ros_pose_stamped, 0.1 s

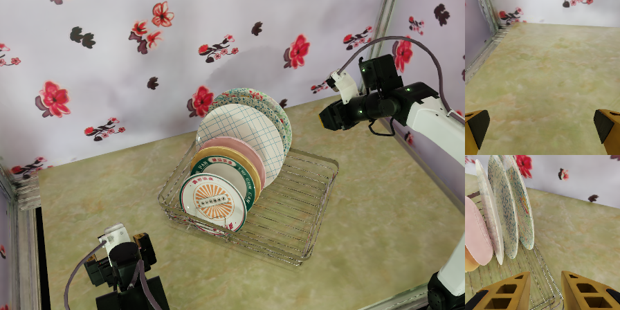R 452 -224 264, 68 32 -67, 36 -93 -7, 25. L 381 335 86, 90 16 -40, 17 -99 -1, 93. Camera -196 262 964, 64 -24 -73, -35 -94 0
right_pose: {position: {x: 0.4521, y: -0.2241, z: 0.2645}, orientation: {x: -0.899, y: -0.155, z: -0.395, w: 0.108}}
right_gripper: {position: 0.0247}
left_pose: {position: {x: 0.3805, y: 0.3350, z: 0.0864}, orientation: {x: -0.834, y: -0.069, z: -0.546, w: 0.052}}
left_gripper: {position: 0.0930}

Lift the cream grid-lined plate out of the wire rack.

right_pose: {position: {x: 0.4480, y: -0.1860, z: 0.2708}, orientation: {x: -0.906, y: -0.215, z: -0.333, w: 0.148}}
right_gripper: {position: 0.0239}
